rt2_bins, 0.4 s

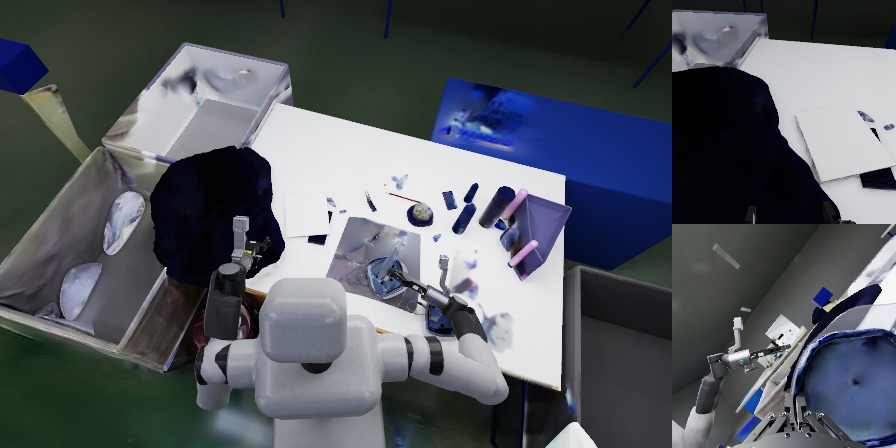R 339 -239 152, 46 86 21, 61 -14 -78, 2. L 468 229 174, 80 -10 -60, -13 -99 0, 70. Camera -143 -33 1335, 50 -2 -87, -4 -100 0

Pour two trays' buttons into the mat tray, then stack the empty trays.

0 127 132 131 111 124 126 255 128 128 128 128 128 128 0
